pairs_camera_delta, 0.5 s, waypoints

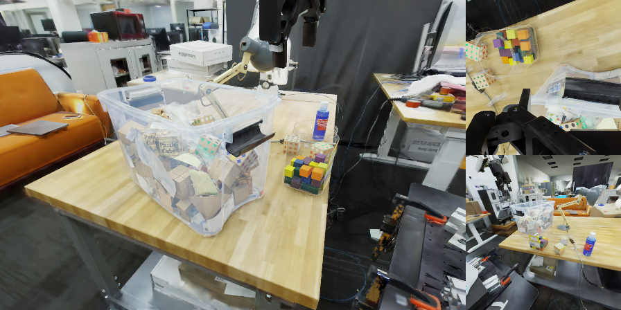R 103 -162 372, 15 73 67, -65 59 -49, 88. Camera 433, -2 -87 -49

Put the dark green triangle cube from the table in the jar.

position x=+17 y=-10 z=+54 grip=-10
